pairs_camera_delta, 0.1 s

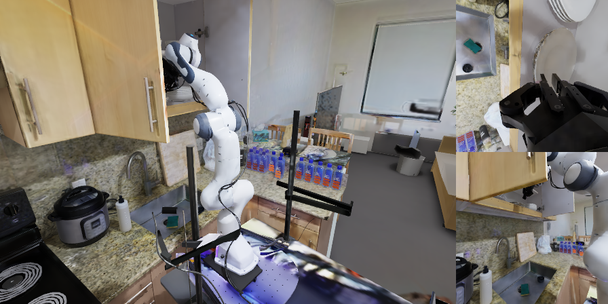R -369 -364 1376, -53 64 56, -68 -71 17, 18. Camera 883, 0 -94 -34

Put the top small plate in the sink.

position x=+0 y=+18 z=+8 rotation rx=-0.9 ry=+1.1 rz=-1.7
